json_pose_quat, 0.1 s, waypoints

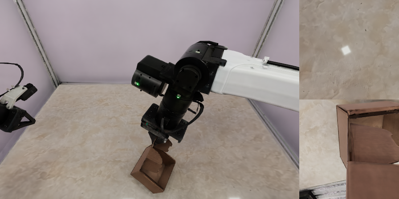R 175 -11 212, 3 27 -96, -44 -86 -26, 1. L 270 394 186, 51 -24 -83, -42 -91 0, 0. Camera -86 4 580, 76 0 -65, 0 -100 0
{"right": {"position": [0.175, -0.011, 0.212], "rotation": [0.136, -0.965, 0.225, 0.017], "gripper": 0.001}, "left": {"position": [0.270, 0.394, 0.186], "rotation": [0.066, 0.933, -0.207, 0.286], "gripper": 0.000}}

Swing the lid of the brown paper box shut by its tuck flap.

{"right": {"position": [0.174, -0.002, 0.196], "rotation": [0.123, -0.966, 0.228, 0.022], "gripper": 0.000}, "left": {"position": [0.271, 0.394, 0.186], "rotation": [0.066, 0.933, -0.209, 0.286]}}
